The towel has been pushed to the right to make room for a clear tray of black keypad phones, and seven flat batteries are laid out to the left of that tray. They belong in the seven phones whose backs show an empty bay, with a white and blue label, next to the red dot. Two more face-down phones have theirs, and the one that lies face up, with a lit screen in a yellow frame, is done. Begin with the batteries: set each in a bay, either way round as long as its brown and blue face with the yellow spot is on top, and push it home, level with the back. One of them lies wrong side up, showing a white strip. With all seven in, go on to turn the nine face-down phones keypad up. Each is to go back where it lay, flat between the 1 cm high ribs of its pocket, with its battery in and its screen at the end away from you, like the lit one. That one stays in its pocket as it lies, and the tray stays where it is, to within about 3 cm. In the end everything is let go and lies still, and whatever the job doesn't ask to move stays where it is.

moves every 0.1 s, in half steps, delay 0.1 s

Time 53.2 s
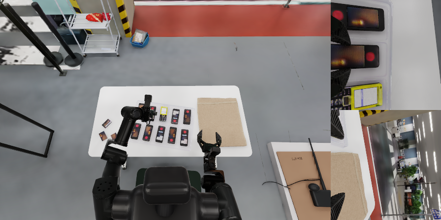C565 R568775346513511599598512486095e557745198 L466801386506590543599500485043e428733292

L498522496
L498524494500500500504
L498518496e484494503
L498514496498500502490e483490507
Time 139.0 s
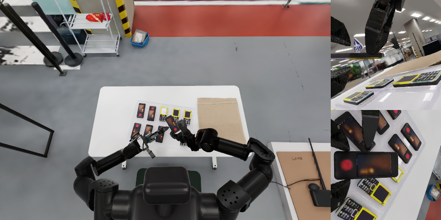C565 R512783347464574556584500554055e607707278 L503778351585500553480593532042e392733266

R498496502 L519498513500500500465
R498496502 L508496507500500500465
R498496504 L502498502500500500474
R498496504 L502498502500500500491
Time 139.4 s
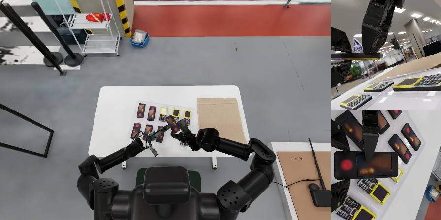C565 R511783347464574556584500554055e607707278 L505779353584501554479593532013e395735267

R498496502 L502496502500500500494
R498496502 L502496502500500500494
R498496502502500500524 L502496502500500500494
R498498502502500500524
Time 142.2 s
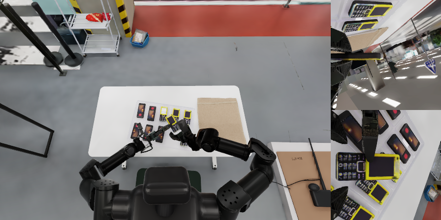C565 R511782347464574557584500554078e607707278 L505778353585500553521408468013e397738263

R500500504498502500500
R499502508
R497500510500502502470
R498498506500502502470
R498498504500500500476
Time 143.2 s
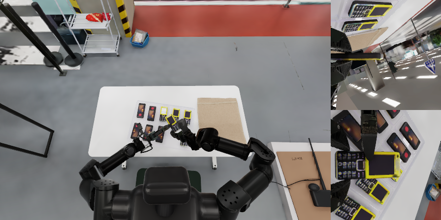C565 R511783348464574557585501553055e607707278 L505778353585500553520408468017e396738262

L479500486500500500524
L458500475500500500510
R495502490498504500500 L419504456
R491504481496508500500 L396502438
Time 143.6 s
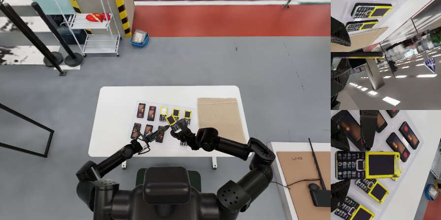C565 R512783348466574557586500551055e606708279 L497777348585498553519408467041e391735259

R481508464486522499500 L408508447
R479514454478538496500 L437506459
R468530446474548496500 L469502480
R468548440470556496500 L488504493
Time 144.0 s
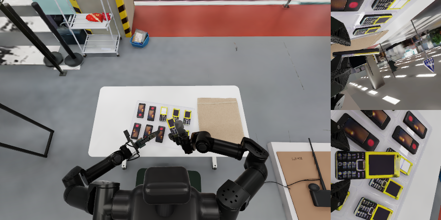C565 R509786340483583554596502526055e599715281 L483777340585500553520408468042e382728252

R472570446468554496500 L500500500
R481580461470552496500
R492572477478542496500
R495562488484528497500
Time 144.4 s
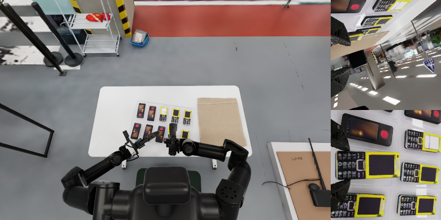C565 R504800331503592538599501489055e585727283 L483777340585500553520408467042e381727252

R500544496492514497500
R500530500
R500516500
R500508498e501486512
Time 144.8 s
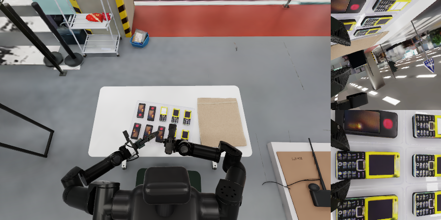C565 R504807330506594534599500483055e581730283 L483777340585500553520408468042e381727252

R498504500500500500514e503482516
R502500502502498500509
R502500500500500500506
hold
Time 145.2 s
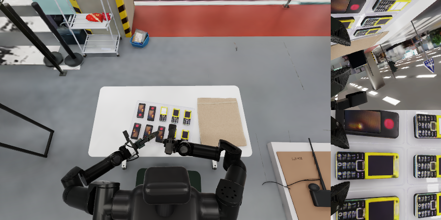C565 R504807330506594534599500483063e581728284 L483777340585500553520408468042e381727252

hold
hold
R504492500 L500504500
R508484501 L500508498500500504500
R516466501502498502500 L500516496497502520525
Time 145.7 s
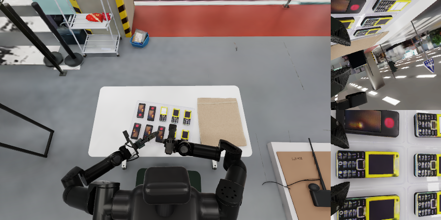C565 R505806330506594534599500483063e584727284 L483778340584501554521408468042e381726252

R520450501504496504500 L500520494494502534524
R526432506508488523479e585446484 L500518494493504546518
R528420506513478539479e621428457 L501522492490506555507
R541412509520472552484 L501524492489506563500
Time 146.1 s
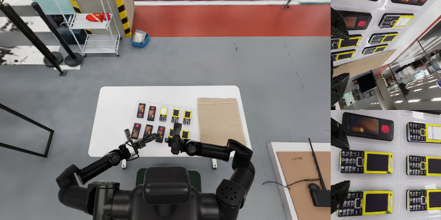C565 R509794331487591539598517493048e597718278 L483786338579534551551418475065e378721254

R536410507522468562494 L502526494491506568500
R536446505514482533500 L508506499497506536500
R529460510514482531500 L510504501495506538500
R508464505512480533500 L500516496494502534500
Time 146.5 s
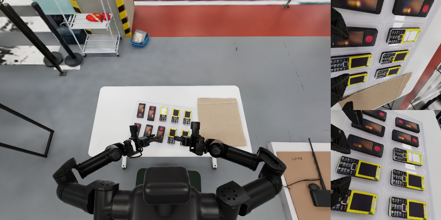C565 R512779331447574542584551517043e616704264 L480794336559567545580444480066e378719260

R537464519512484533500 L518500501497506536500
R517464509510482533500 L500516498496502532500
R534474525513480537500 L516502501496506532500
R520464528520470556500 L498524496490504557500
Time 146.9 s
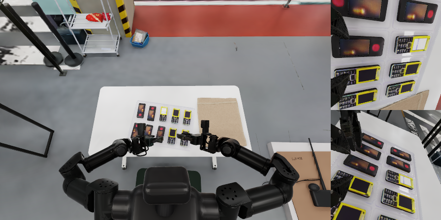C565 R515770334424552538564569534043e620700258 L480797335540582540591465480066e385723269

R530484534517476547500 L514512501492506554500
R520500530513480537500 L518508503493506546500
R509508517505492518500 L510508505494504532500
R508510507 L514504505497504518500
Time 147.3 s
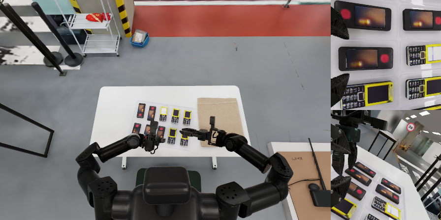C565 R519768339408526530538579548043e618703260 L482800334511594534598496478066e397727280

L502504504499500508500
hold
hold
hold
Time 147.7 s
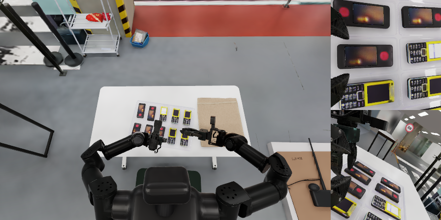C565 R519768339408526530538579548043e618704260 L482800335508594533598500478066e401728283

hold
L498512500
L500526498500498500500
L498534496
L502536494500498502500
L502526496
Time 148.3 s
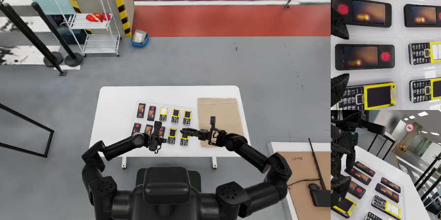C565 R519768339408526530538579548043e618704260 L482805335507594534598500480066e402730282

L504516494
L500506498498500498493
L500504498498500500493e495492508
L498502500500500500484e497490508
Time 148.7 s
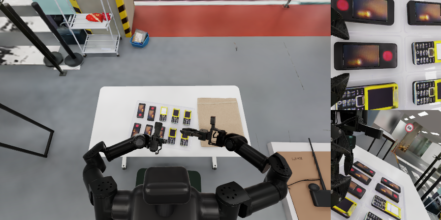C565 R519768339408526530538579548043e618704260 L482808334507594533598500480061e402730282

L500498504502500500487
L498498502500500500491
L500498502500500500493
L500498502500500500493
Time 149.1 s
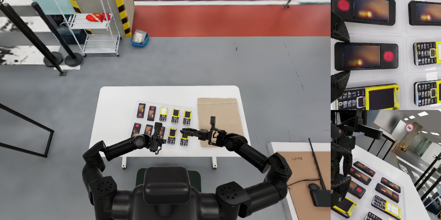C565 R519768339408526530538579548043e618704260 L482808334507594533598500480055e402729282

L500498502500500500493
hold
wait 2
L500496500
L500490500
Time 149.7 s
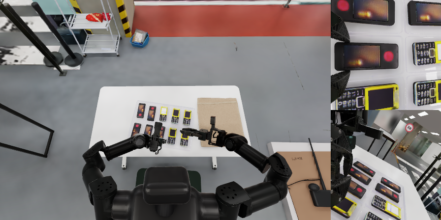C565 R519768339408526530538579548043e618704260 L482807334507594533598500480055e402729283

L500480502
L502472504
L501464508506510500490
L503458510512520501490
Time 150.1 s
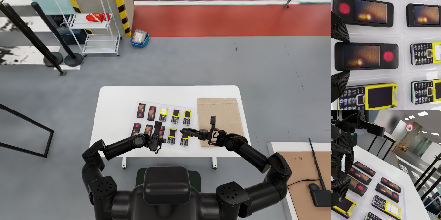C565 R519768339408526530538579548043e618704260 L482803334507594534597500477055e400727284

L503452516520538501504
L503448518526552504500
L498442530532562504490
L501440536534572504490
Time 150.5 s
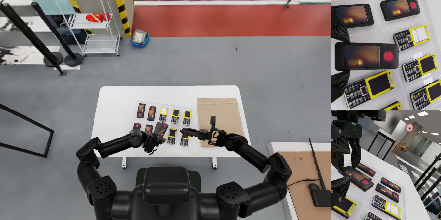C565 R519768339408526530538579548043e618704260 L484793338521587545582509444055e395719285

L497446540538576507504
L499450540540578507500
L496464530536570507490
L495480516522544506490
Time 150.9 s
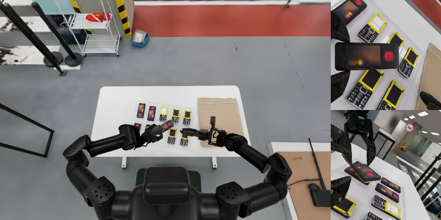C565 R519768339408526530538579548043e618704260 L485783347546574549540532414055e386709284

L493488512522548506504
R486504505 L505480518530562504500
R473508510 L486490521529560508490
R445514516 L489496515522548506490
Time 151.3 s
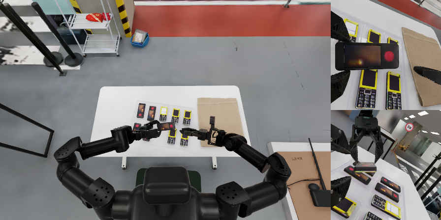C565 R516769340408526530538579548043e616706262 L486779349562567540502549413055e380702280

R426520525 L487498517518536505504
R416520526 L491500509510518503500
R420520528 L494502506502502500490
R440514522
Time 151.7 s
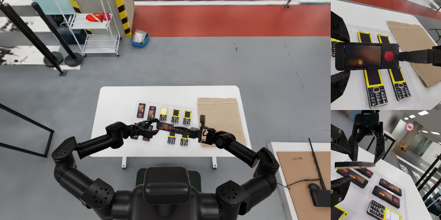C565 R500774345408526530538579547043e610712269 L484779351567566535488556418055e379700280

R459508515 L500500500500500500504
R483506511502500500464
R494500506502498500464e492512499 L500500500500500500490
R500500504500500500473
